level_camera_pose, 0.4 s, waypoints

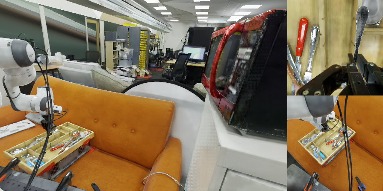R -636 649 849, -6 100 -3, -91 -4 41, 11. Camera 838, 2 35 94, 100 -6 0
R341662462494600497409496541011

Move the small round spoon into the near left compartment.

R324658444495600493409498542000
